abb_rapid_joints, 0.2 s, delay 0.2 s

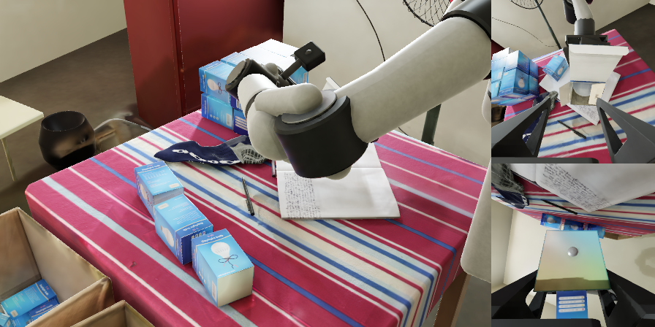R joints -78 51 -123 -94 -131 43 -1, 354 -91 156, 43 82 -37, -90 37 -22, 66. L joints -55 52 -62 -109 23 -3 -55, 399 -15 227, -13 -76 -64, -90 36 -24, 74. Camera -67 836 755, 47 -68 -56, -82 -57 0
T_ROB_R: MoveAbsJ [-78.2,50.7,-122.7,-93.6,-131.5,43.1,-0.6], vmax, fine, tool0;
T_ROB_R: g_MoveTo 66.4;
T_ROB_L: MoveAbsJ [-55.1,51.7,-62.0,-108.9,23.3,-2.5,-54.7], vmax, fine, tool0;
T_ROB_L: g_MoveTo 74.5;

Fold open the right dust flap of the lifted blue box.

T_ROB_R: g_MoveTo 62.4;
T_ROB_L: MoveAbsJ [-57.3,47.1,-61.6,-103.0,24.0,-4.6,-74.3], vmax, fine, tool0;
T_ROB_L: g_MoveTo 74.2;
